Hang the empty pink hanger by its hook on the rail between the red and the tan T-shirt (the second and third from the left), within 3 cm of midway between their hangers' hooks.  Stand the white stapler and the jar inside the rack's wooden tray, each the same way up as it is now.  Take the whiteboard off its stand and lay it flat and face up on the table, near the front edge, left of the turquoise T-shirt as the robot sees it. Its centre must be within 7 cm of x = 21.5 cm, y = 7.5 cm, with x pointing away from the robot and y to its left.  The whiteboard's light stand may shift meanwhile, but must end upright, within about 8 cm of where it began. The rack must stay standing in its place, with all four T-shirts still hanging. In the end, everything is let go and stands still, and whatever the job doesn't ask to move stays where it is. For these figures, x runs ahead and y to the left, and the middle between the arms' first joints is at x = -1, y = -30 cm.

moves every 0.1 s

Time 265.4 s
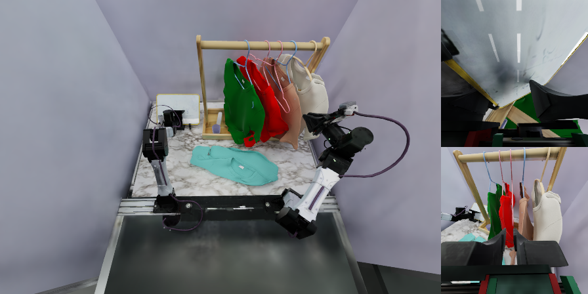C561 R588629365459489591591505541019 L435728439504550586499414550089

L498475508507500501500
L498475508507500501500
L498475508507500501500
L498476507506501501500
L499478506506501501500
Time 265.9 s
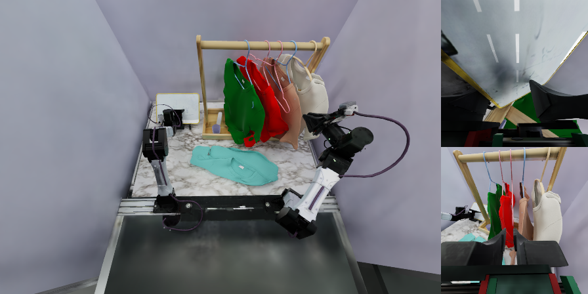C561 R588629365459489591591505541019 L435726440504549587499413549089

L499481504505501500500
L499484503504501500500
L499485502504500500500
L499485502504500500500
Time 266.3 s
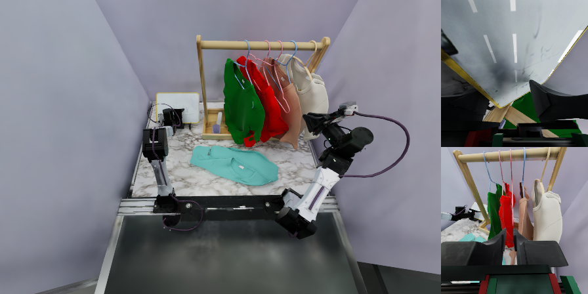C561 R588629365459489591591505541019 L435725441504548588499412548089

L499487502504500500500
L499491502
L499498501
L499502500
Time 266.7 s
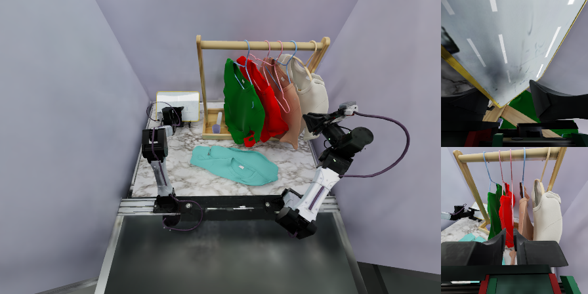C561 R588629365459489591591505541019 L435721441503545589500411545089

L500504500
L500504499
L501505499
L500505499
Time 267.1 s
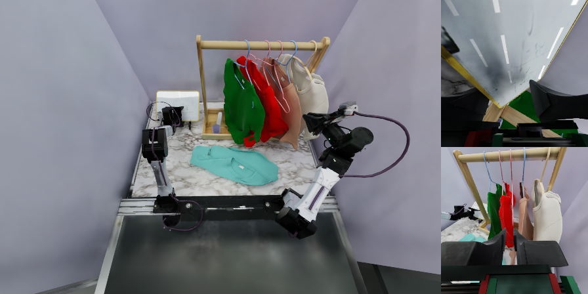C561 R588629365459489591591505541019 L435721441503544590500410544089

L500505499
L500505499
L500505499
L501505499
L500487500511500499500
L501469502523500499500
L500460496532500498500
L501452490537501497500
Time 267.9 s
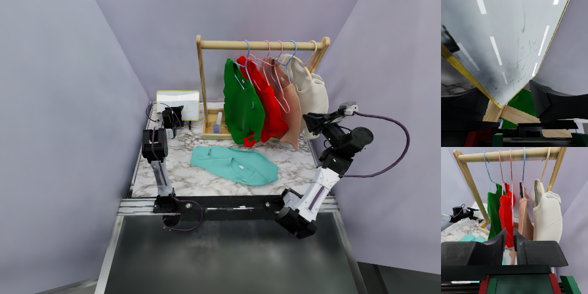C561 R588629365459489591591505541019 L435717441503530595500405530089

L500458485535501497500
L499466481532501498500
L499477486523500498500
L499489491514500498500
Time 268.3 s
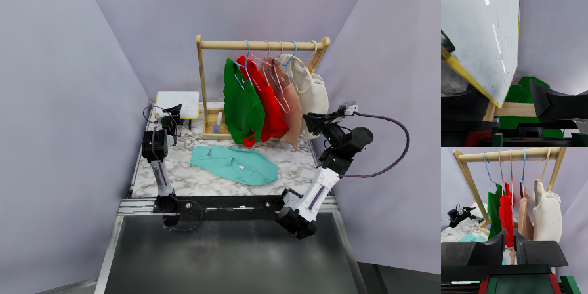C561 R588629365459489591591505541019 L435706437503501600500400501089

L500501496505500498500
L500510497
L499517497497500498500
L500519497496500498500
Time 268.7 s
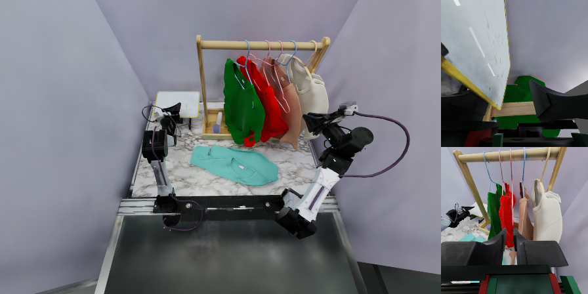C561 R588629365459489591591505541019 L435703437504494600500400494089

L499520497495500498500
L499517498496500499500
L499509499
L499503500
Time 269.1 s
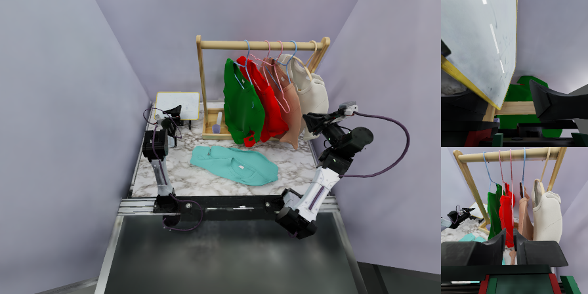C561 R588629365459489591591505541019 L435708436503498600499400498089

hold
hold
hold
L500499500500500500460
L500499500500500500460
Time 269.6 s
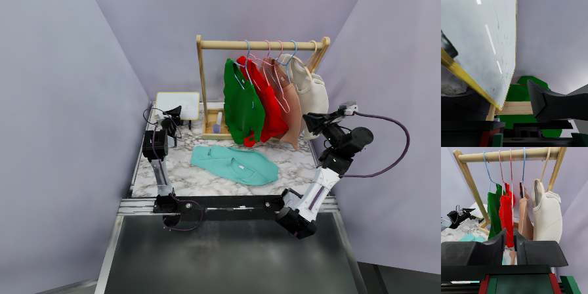C561 R588629365459489591591505541019 L435708436503498600499400498064

L500500500500500500460
L500499500500500500460
L500499500500500500460
L500499500500500500469
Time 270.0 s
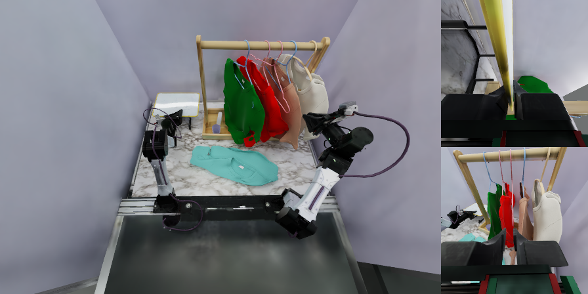C561 R588629365459489591591505541019 L435708436503498600499400498007

L500499500500500500490
L500499501
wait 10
L500487496
L500476491
L500467473
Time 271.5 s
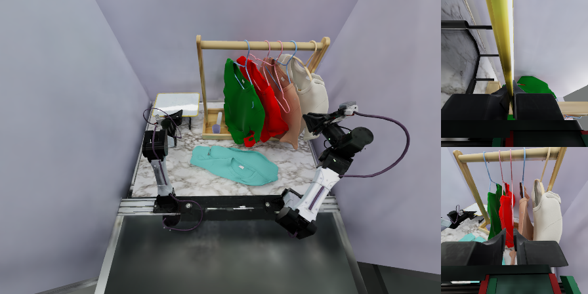C561 R588629365459489591591505541019 L435707435503500600499400500004

L500459454502500500497
L500463436502500500497
L500469429502500501497
L500481426499500501497
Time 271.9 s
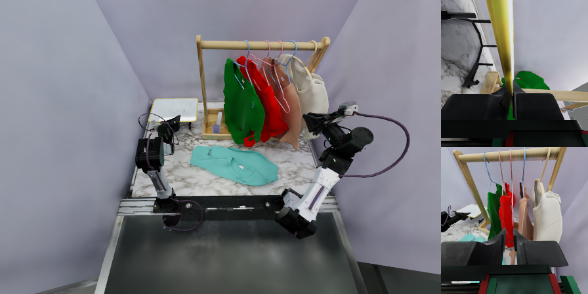C561 R588629365459489591591505541019 L434702416502504600498400505004

L499489426497501501497
L497494428495502501497
L495498429492502501497
L494502434490503502497
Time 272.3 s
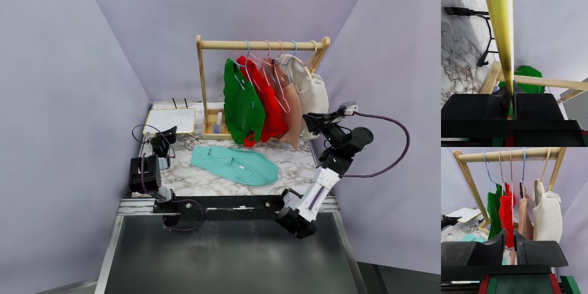C561 R588629365459489591591505541019 L432700394501510599497401510004

L494507438488504502497
L495511445487505502497
L497519449485505501497
L500523452484506500497
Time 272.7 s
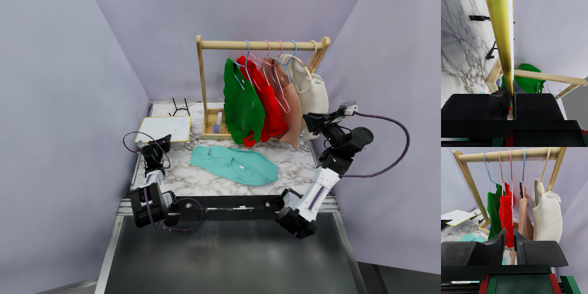C561 R588629365459489591591505541019 L427697378500517599498401517004

L501525454484506500497
L502524455485507500497
L503524456485507499497
L504524456486508499497
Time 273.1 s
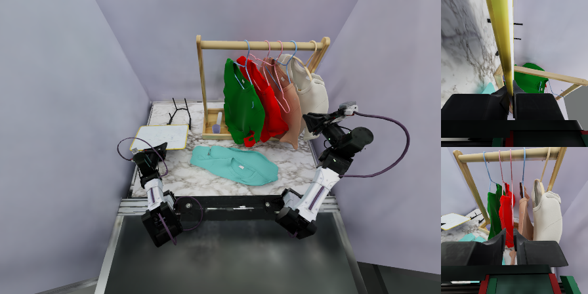C561 R588629365459489591591505541019 L423698365500526597498403526004

L505523457486508499497
L506523459487508499497
L507521461487508499497
L508520467489509500497
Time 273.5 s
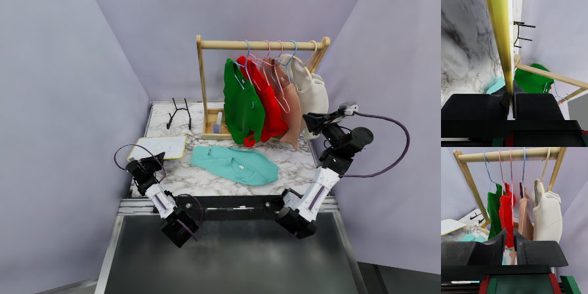C561 R588629365459489591591505541019 L420705353499538593496407537004

L509520472490509501497
L511521477491509501497
L511522480492508501497
L509520483493507501497
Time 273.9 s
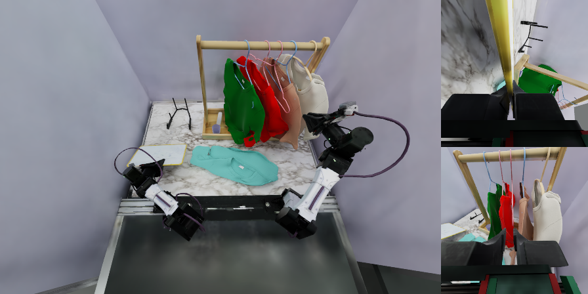C561 R588629365459489591591505541019 L420711347500547588497412547004

L506519485494506501497
L508513489497506500497
L509508493499506499497
L512503496500506498497
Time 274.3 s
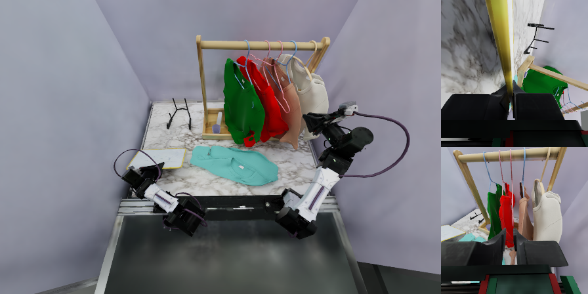C561 R588629365459489591591505541019 L418715344498551586499414551004

L512502498501506498497
L511501499501505497497
L511501499501505497497
L510501499501505498497
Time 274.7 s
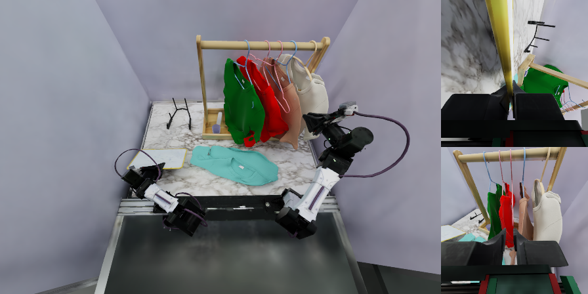C561 R588629365459489591591505541019 L420715343501550586499414550004

L507501499501503498497
L505501499
L503502499
L501502499
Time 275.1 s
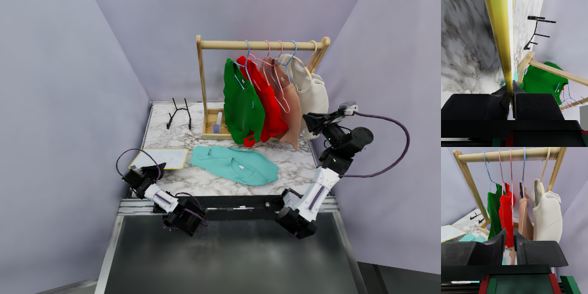C561 R588629365459489591591505541019 L421715343503550587499413550004

L500502500
hold
hold
hold
L499500500500500501539
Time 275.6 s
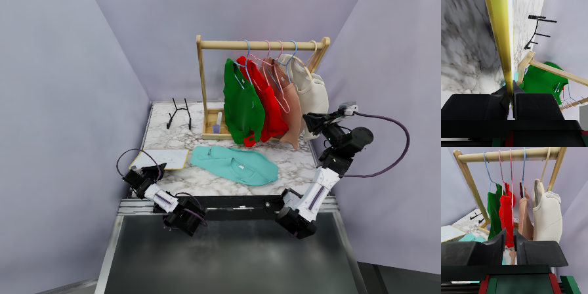C561 R588629365459489591591505541019 L421715343504550587499413550006

L499500500500500501539
L499500500500500501533
hold
hold
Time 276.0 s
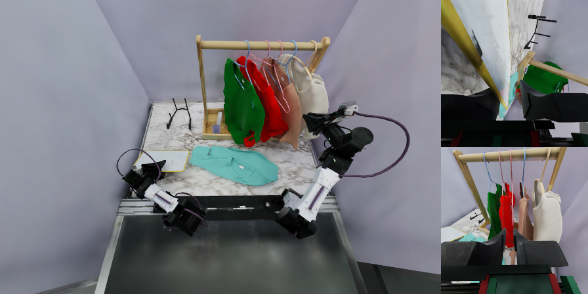C561 R588629365459489591591505541019 L422715343504550587499413550042

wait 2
L499507497501501502500
L498514493502502504500
L498521491502502503500
L497523491501501503500
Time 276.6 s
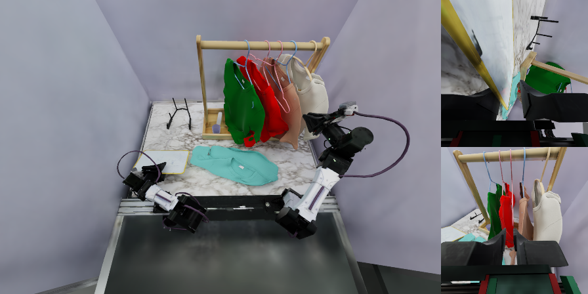C561 R588629365459489591591505541019 L421719341503549587500413549042

L499524494501501503500
L500524496501502503500
L503523493499502501500
L505522490496502499500
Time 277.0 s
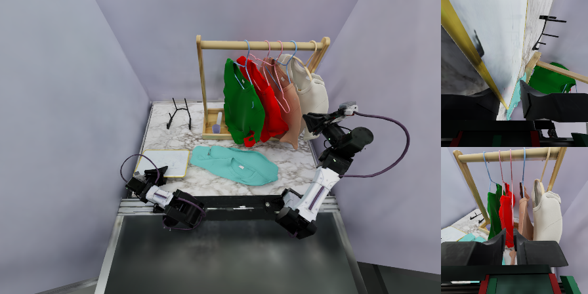C561 R588629365459489591591505541019 L421727339503551586500414551042

L505514485493502499500
L506509481491502499500
L507503476489502498500
L506498474488503498500
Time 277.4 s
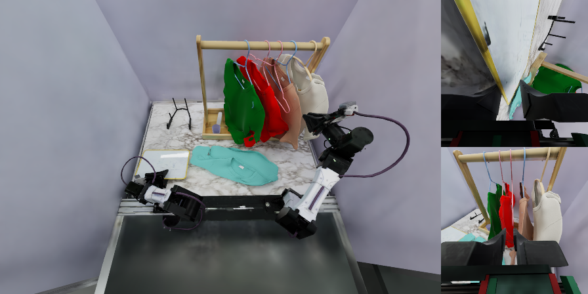C561 R588629365459489591591505541019 L421730334503556583501417556042

L506495472487503498500
L508496470486504498500
L507495471486502497500
L504493472487501497500
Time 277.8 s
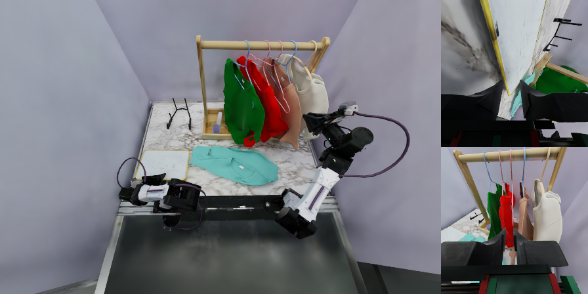C561 R588629365459489591591505541019 L419728327500563577502423563042

L506495480490501497500
L509498486492502496500
L512500492494503495500
L511500494495502494500
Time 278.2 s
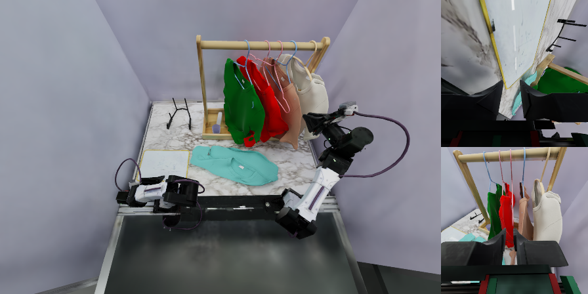C561 R588629365459489591591505541019 L419727324500566575502425566042

L508499495496501495500
L507499495496500496500
L505499496497500496500
L504499497498500497500
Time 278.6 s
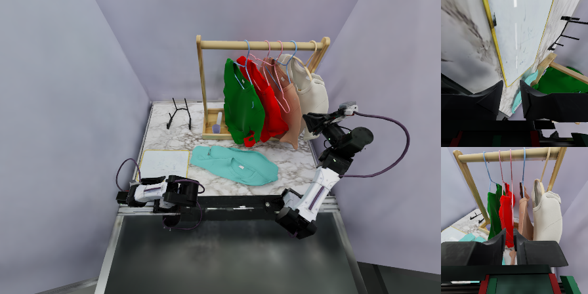C561 R588629365459489591591505541019 L421727323503568573501427568042

L503499498499500497500
hold
hold
hold
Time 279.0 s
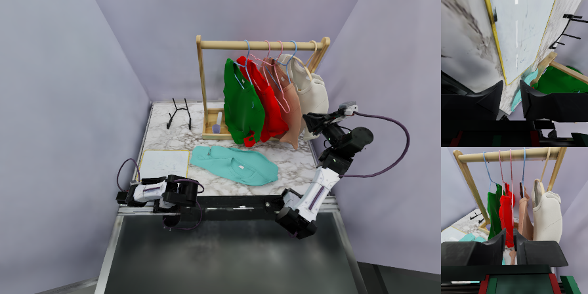C561 R588629365459489591591505541019 L421727323504569572500428569042

hold
hold
L498492503498498499500
L498484504496497497500
L495475509495497497500
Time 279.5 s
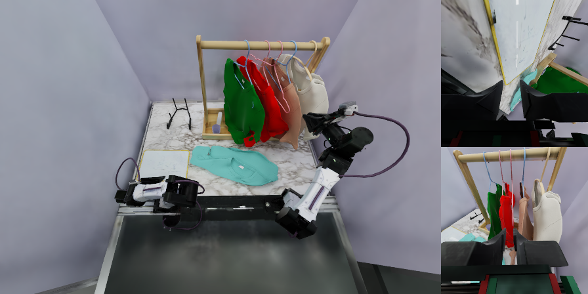C561 R588629365459489591591505541019 L420724323504570571499429570042

L495470512496497497500
L495470515498498498500
L496470516499498498500
L498480512
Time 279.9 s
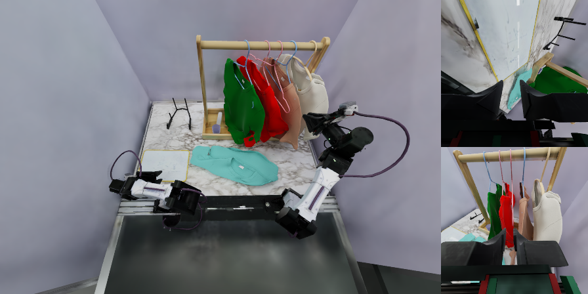C561 R588629365459489591591505541019 L418715327504571570502430571042

L499489507500498498500
L500498502499497497500
L501500501499498498500
hold
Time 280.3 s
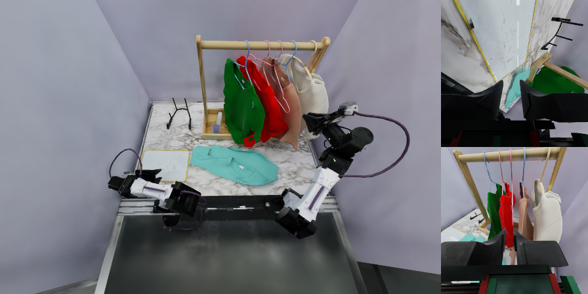C561 R588629365459489591591505541019 L418713328504572570500430572042

hold
hold
hold
hold
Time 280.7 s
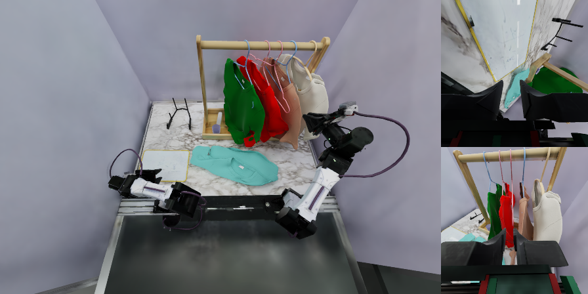C561 R588629365459489591591505541019 L418713329504572569499431572042

hold
hold
hold
hold
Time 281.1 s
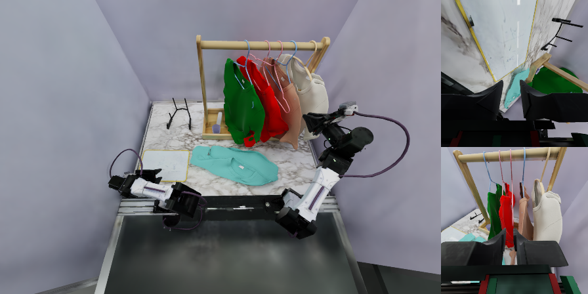C561 R588629365459489591591505541019 L418713329504572569499431572042

hold
hold
hold
hold
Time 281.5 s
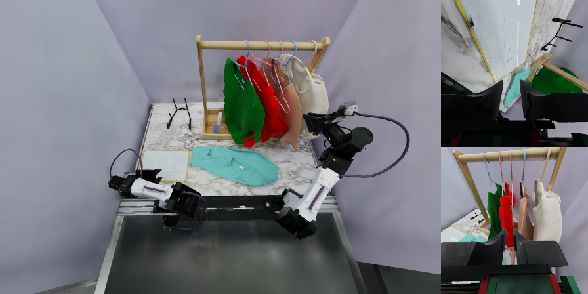C561 R588629365459489591591505541019 L418713329504572569499431572042

done
